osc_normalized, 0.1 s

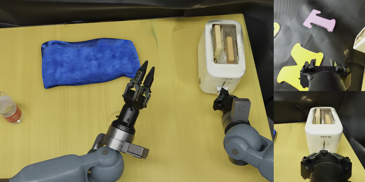R 535 -290 92, 77 -8 -64, -11 -99 -1, 0. L 534 -35 306, 86 -45 24, 4 -40 -91, 49. Camera 116 29 1195, 37 -3 -93, -7 -100 0

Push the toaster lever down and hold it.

[0.003, 0.001, 0.012, 0.000, 0.000, 0.000, 1.00, 0.000, 0.000, 0.000, 0.000, 0.000, 0.000, 0.03]
